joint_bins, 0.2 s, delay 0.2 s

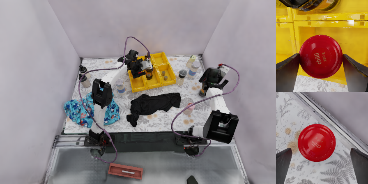R joints -16 75 52 -16 27 18, 330 -465 168, 56 -62 -55, -73 -68 1, 90. L joints -28 127 116 -44 15 52, 481 36 129, 37 -48 -80, -93 -19 -32, 66. Camera -188 19 949, 51 2 -86, -1 -100 -3

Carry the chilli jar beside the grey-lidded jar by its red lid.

128 134 125 136 128 128 254 129 132 113 147 128 128 70
